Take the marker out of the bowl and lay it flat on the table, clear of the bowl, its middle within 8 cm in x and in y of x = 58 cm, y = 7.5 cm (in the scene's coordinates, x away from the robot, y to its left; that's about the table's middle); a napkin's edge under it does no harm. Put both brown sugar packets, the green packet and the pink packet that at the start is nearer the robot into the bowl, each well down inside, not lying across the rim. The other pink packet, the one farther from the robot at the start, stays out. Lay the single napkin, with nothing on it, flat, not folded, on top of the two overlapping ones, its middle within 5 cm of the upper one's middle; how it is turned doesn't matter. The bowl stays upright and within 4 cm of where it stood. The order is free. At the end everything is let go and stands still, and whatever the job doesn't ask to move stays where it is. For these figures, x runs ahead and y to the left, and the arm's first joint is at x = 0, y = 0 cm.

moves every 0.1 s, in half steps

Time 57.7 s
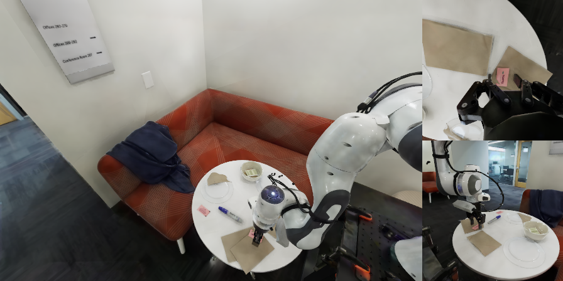C542 R545715323500600499452499413065e599553315

R486514504
R486512502
R488510502
R492508500
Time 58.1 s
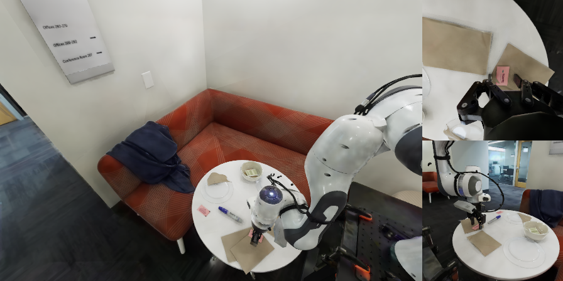C542 R543717323500600499450499413065e598554315

R496506500
hold
hold
hold
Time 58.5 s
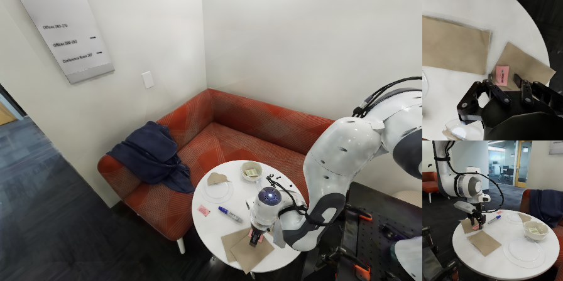C542 R543717323500600499450499413065e597555314

R502496502
hold
hold
hold
hold
